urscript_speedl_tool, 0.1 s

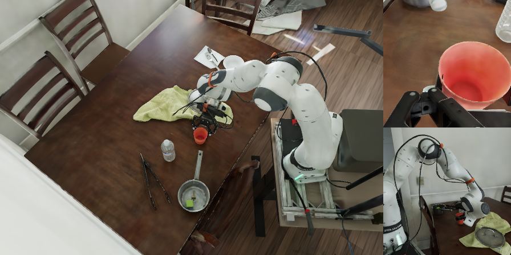R 43 1304 621, -34 56 -76, -92 -2 39, 71. Camera 1363, 0 89 46, 100 0 0

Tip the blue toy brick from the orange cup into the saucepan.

speedl(in_tool([0.000, 0.000, 0.000, 0.00, 0.00, 0.00]), a=5)
rq_move(165)
